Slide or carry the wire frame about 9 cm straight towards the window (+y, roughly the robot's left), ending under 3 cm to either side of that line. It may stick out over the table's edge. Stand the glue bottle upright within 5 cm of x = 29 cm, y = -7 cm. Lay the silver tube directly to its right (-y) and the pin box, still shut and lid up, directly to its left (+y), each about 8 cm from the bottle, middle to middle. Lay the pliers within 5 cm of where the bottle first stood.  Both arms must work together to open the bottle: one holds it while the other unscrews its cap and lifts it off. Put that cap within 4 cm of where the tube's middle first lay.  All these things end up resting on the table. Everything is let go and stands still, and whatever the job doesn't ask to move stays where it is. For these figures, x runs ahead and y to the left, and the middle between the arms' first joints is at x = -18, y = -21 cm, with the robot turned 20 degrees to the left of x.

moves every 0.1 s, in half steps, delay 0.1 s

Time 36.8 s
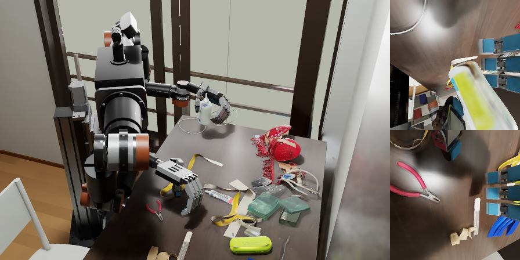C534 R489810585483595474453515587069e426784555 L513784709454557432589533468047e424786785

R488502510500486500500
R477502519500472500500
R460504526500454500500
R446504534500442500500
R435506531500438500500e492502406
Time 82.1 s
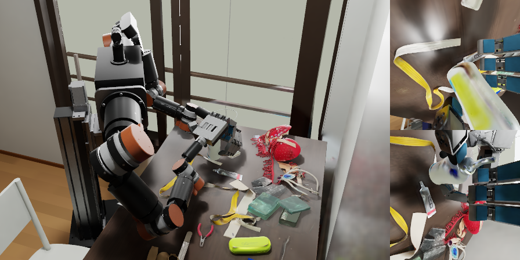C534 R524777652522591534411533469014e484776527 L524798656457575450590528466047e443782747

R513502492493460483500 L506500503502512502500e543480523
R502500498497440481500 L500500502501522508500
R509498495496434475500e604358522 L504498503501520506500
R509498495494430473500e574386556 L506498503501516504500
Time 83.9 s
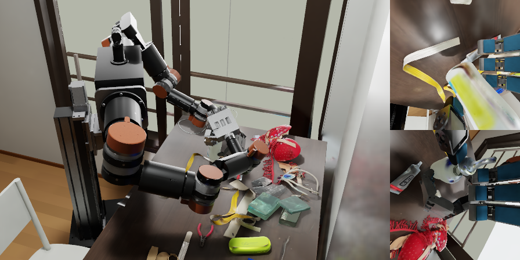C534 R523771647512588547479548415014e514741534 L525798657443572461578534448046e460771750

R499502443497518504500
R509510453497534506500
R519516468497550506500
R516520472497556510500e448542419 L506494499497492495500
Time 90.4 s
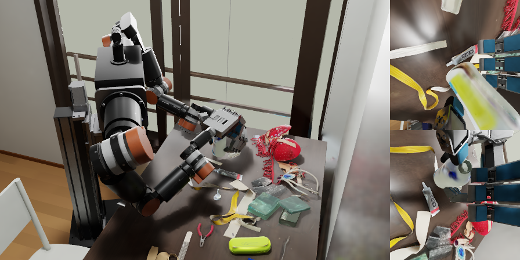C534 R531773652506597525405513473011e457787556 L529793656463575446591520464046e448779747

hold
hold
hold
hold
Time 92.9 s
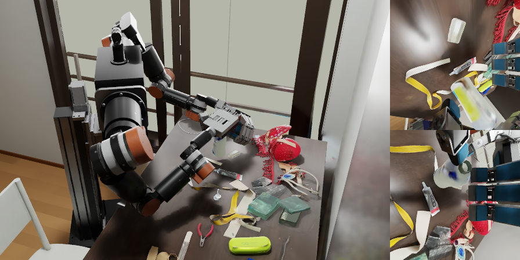C534 R531773652506597525405513473012e457787556 L536790673462575445591520464088e453777761

hold
hold
R509506505496498501500 L497498518
R519512511494496501500 L497500536
R532518519490496500500 L488502555
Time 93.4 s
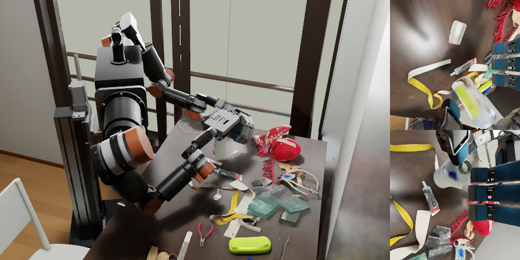C534 R532774653505597523405512472012e460786557 L535789676462575445591520464088e452778764

R542526527486494500500 L478502567
R546522529486494500500e580474496 L458504560
R546526527486494500500 L443504554
R541530520488494498500 L451506541
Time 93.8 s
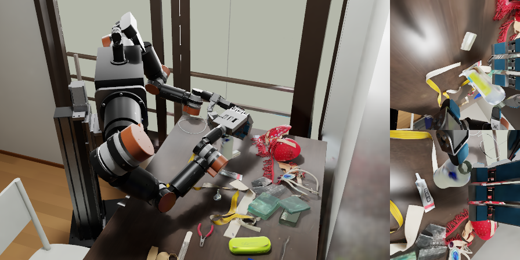C534 R541780659503599514406508467012e474782557 L528789689462575445591520464088e446780775

R532532517488494498500 L464504527
R519536511492496499500 L480502513
R510540503 L495502503
R504536501
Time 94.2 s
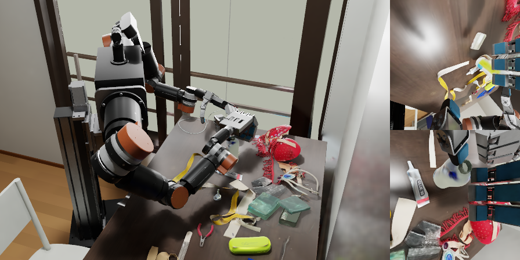C534 R546787662504600508407506463012e484777555 L522790694462575445591520464088e439781781

R500528498
R500520500
R500514500
R500504500500500500516
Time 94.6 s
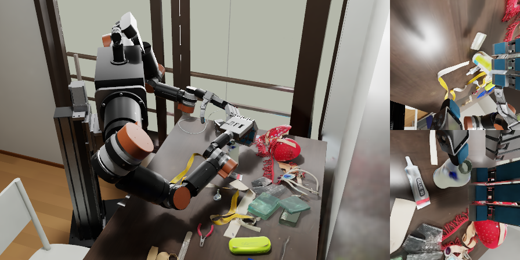C534 R547793662504600507407506463012e486776552 L522790694462575445591520464088e439781782

R500500500500500500516
R500500500500500500507
hold
hold
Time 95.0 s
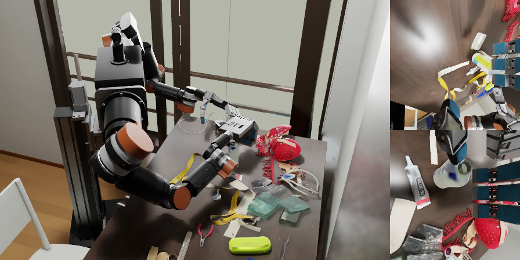C534 R547793662504600507407506463023e486776552 L522790694462575445591520464088e439781782

hold
R496498497500500500517
R494494497500500500517
R496496499500500500507
hold
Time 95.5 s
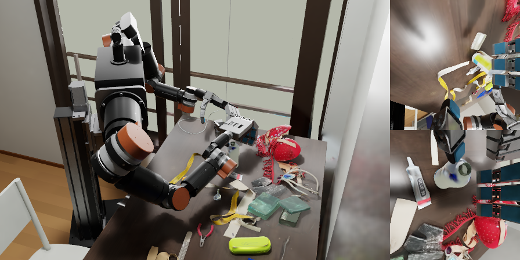C534 R546793662504600507407506463039e485777552 L522790694462575445591520464088e439781782

hold
hold
R500488500500500500506
R500476500500500500506
R500462486
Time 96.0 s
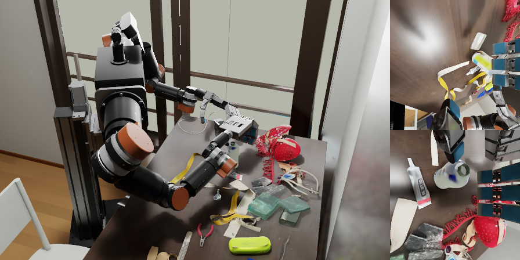C534 R546791662504600507407506463042e484777553 L522790694462575445591520464088e439781782

R500454474
R502458448500502500508
R503464424500500500507
R504476432e521498430
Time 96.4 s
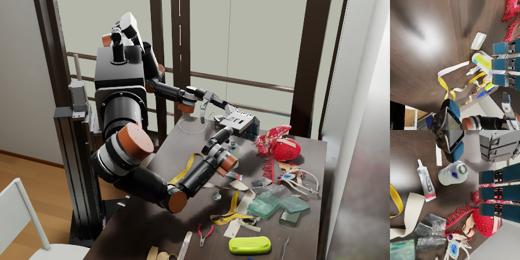C534 R546782653504600507407506463048e483778551 L522790694462575445591520464088e439781782

R504484446e517494440
R503494470
R501500494
hold
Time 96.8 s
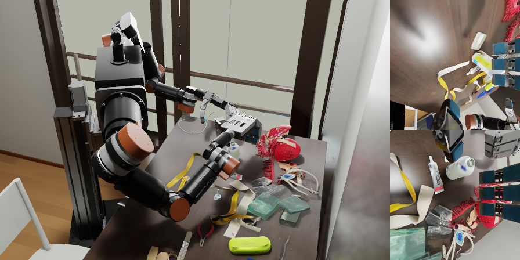C534 R546779644504600507407506463049e485778541 L522790694462575445591520464088e439781782

hold
hold
hold
hold
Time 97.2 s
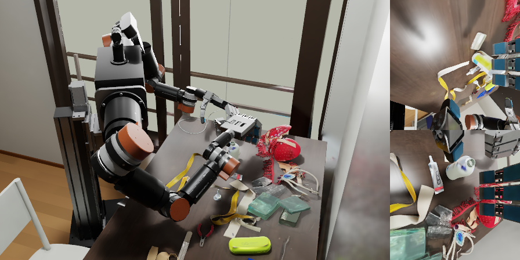C534 R546779644504600507407506463049e485778541 L522790694462575445591520464088e439781782

hold
hold
hold
hold
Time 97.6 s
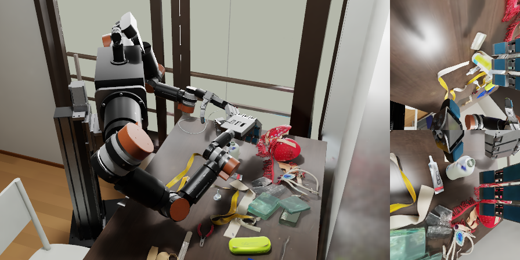C534 R546779644504600507407506463049e485778541 L522790694462575445591520464088e439781782

hold
hold
hold
hold
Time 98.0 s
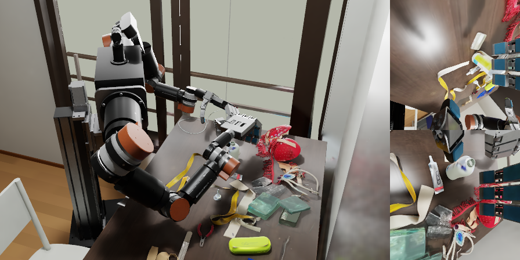C534 R546779644504600507407506463049e485778541 L522790694462575445591520464088e439781782

done
